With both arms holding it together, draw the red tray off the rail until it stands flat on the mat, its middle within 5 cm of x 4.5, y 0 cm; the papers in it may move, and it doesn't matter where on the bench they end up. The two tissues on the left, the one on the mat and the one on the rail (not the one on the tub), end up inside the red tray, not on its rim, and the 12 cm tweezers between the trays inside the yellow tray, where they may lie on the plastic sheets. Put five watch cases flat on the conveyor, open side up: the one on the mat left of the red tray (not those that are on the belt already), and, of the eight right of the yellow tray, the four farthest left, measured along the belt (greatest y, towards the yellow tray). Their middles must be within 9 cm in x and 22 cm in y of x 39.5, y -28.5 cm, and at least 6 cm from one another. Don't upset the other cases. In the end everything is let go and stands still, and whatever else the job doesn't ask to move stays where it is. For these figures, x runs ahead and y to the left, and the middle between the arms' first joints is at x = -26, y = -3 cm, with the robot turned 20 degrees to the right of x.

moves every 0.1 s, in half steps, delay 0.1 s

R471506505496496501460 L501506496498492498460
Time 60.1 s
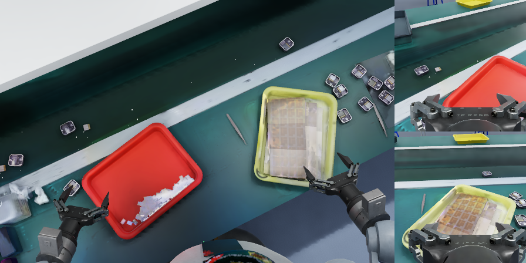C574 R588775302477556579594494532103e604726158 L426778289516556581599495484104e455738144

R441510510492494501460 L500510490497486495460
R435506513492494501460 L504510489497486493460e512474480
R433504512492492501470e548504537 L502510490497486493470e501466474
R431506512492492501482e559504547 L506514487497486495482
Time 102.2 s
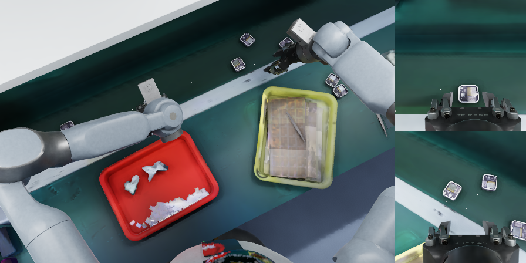C574 R564790384467590530556493582060e620684293 L460796355477585548589499546056e410684282

R568500486497500495500 L495470483e479498482
R573502489 L497474481
R574502487498502498500 L495474483
R575502487497502495500 L493472482
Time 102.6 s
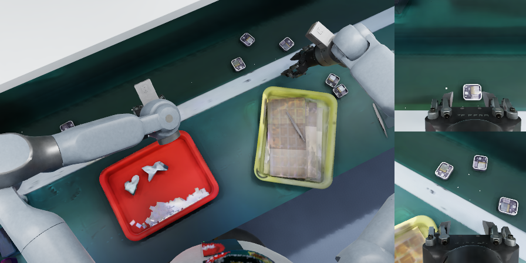C574 R578790380470591528556493583060e625683289 L459791352477585548589499546056e406682279

R573500489497502495500e515486486 L493474481
R571500489499502496500 L495476481
R575502487499502496500 L493480482
R575504487497502495500 L491480482
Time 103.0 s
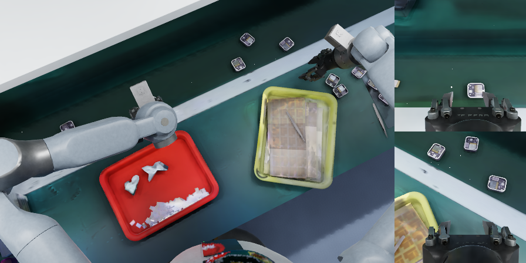C574 R593791378473592527556493582060e628681286 L458786349477585548589498546056e403680276

R575502489 L493482484
R573500489499502496500 L494484487
R569502488499504496500 L496488489
R544500494 L497492491
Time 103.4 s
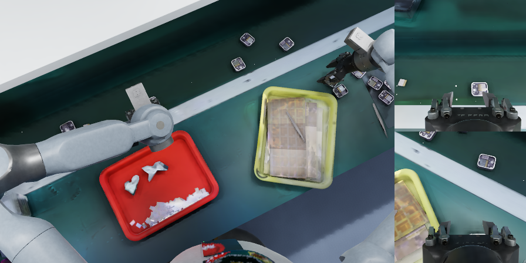C574 R607791375475594525557493582060e631681283 L456782346477585548589498546056e401678274

R536500494498502498500 L497494493
R534502494 L497496493
R533500496 L497496495
R529502495498500498500 L499496496
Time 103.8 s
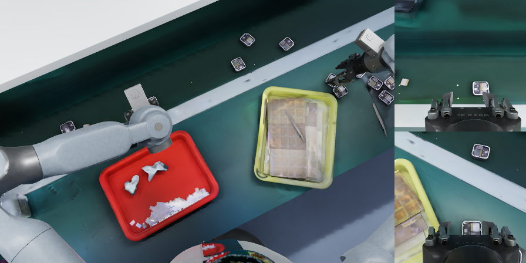C574 R614791374477594525557493582060e632680282 L455781345477585548589498546056e400677273

R523502494 L499496496
R519502495 L499498496
R515502497
R517502497 L498498498
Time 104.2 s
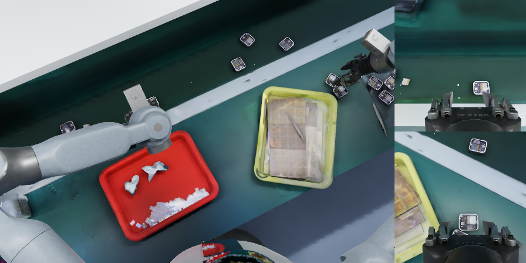C574 R618791373477594524557493582060e632680281 L455781345477585548589498546056e399677273

R515502495
R515502495498502498500 L498498498
R513504496 L498498498
R509502497
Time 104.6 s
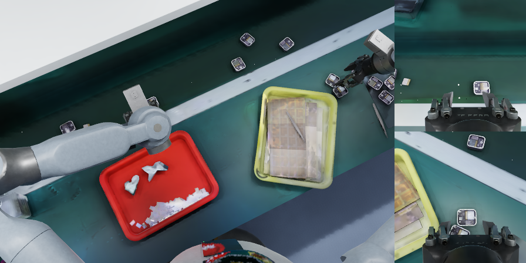C574 R620791372478595524557493582060e633681281 L455781344477585548589498546056e399677272

hold
hold
hold
R493530505
R484558511
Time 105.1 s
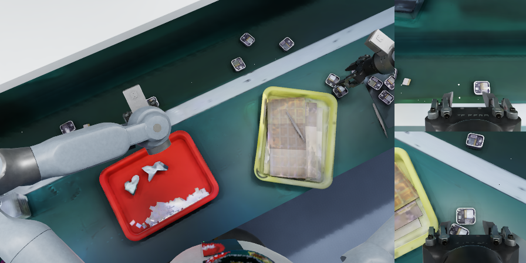C574 R621792373478595524558492581060e632681281 L455780344477585548589498546056e399677272

R484552507
R492534509
R494530511
R493520507500500500473
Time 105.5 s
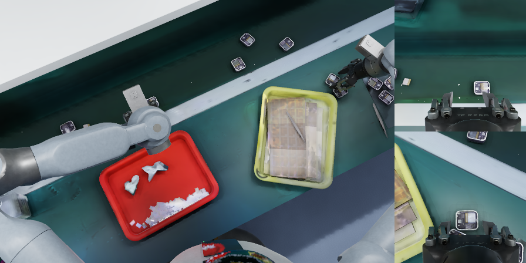C574 R619801374478595524557493582060e629686285 L455780344477585548589499546056e399677272

R500506502500500500473
R501498504502502500481
R500498502502500500489
R500498502500500500489
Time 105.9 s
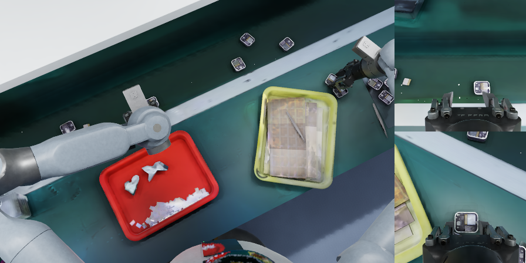C574 R618803374479595524557493582044e628687286 L455780344477585548589499546056e399677272

R500498502500500500489
R500470502
R500440502
R499424504
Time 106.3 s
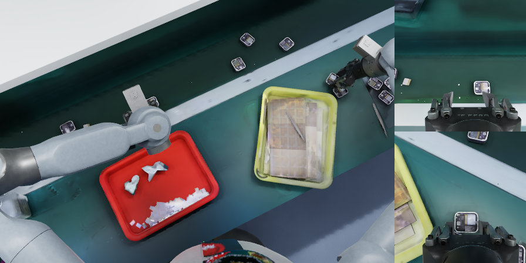C574 R618800374479595524557493582044e629686285 L455780344477585548589499546056e399677272

R498426500e523476476
R496458497e515492482
R494486501
R496502497
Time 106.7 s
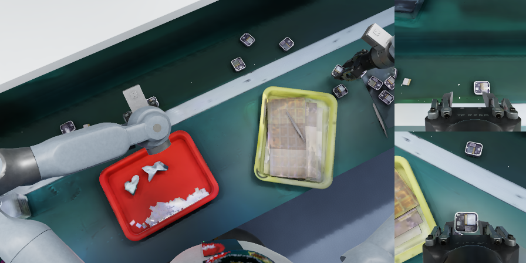C574 R618788375478595524557492582044e632681282 L455780344477585548589499546056e399677272

hold
hold
R474502509500498500490
R446502519500496500490
R433498524500494500490
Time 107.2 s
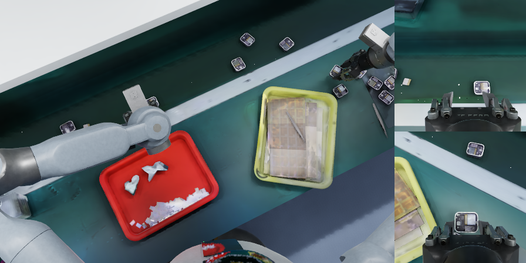C574 R617789375479595524557492582044e632681282 L455780344477585548589499546056e399677272

R435498523500492500490
R435500525500492500490
R460500517
R460500517502496500490
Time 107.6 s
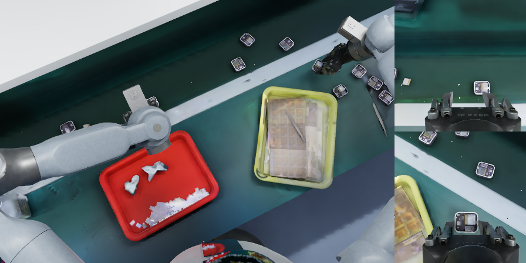C574 R603788380477595522553493585044e626682288 L455780344477585548589499546056e399677272

R449500521500496500490
R452498516
R456498516500496500490
R451500522500496500490
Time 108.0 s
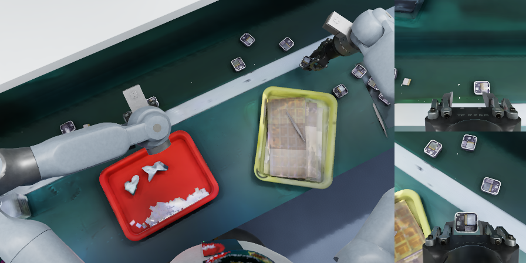C574 R593788383476595522550493586044e621682292 L455780344477585548589499546056e399677272

R426500525502492500490
R430500526502494500490
R461500515
R460498517500496500490
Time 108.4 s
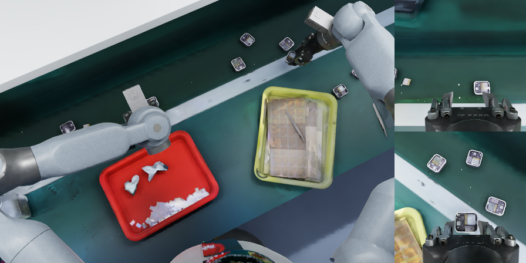C574 R581788388476595521546492588044e613683298 L455780344477585548589499546056e399677272

R449500523500494500490
R457500514
R461504515500496500490
R451508524500496500490
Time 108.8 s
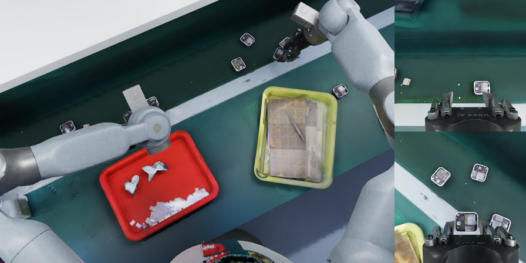C574 R572788392475595520544492590044e606685302 L455780344477585548589499546056e399677272

R427510523500492500490
R443528522
R455544522
R463554516
